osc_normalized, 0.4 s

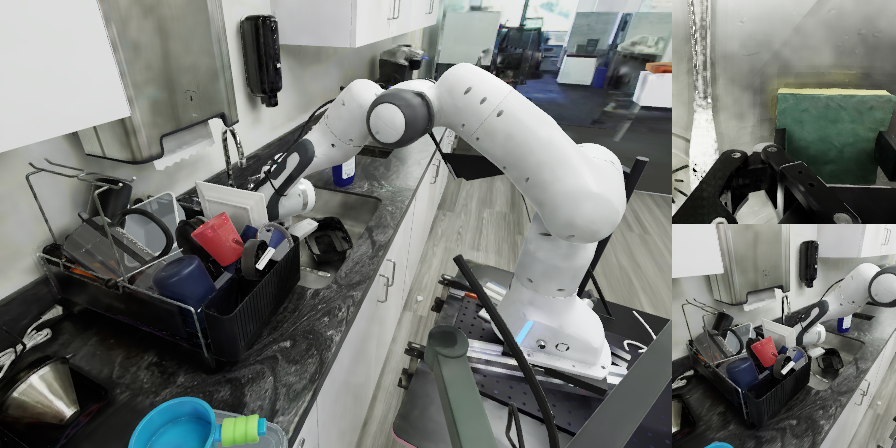R 669 11 22, -8 22 -97, -11 97 22, 65. Camera 94 670 741, 42 -74 -53, -87 -49 0

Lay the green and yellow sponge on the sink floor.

[0.000, 0.000, 0.000, 0.000, 0.000, 0.000, -0.91]
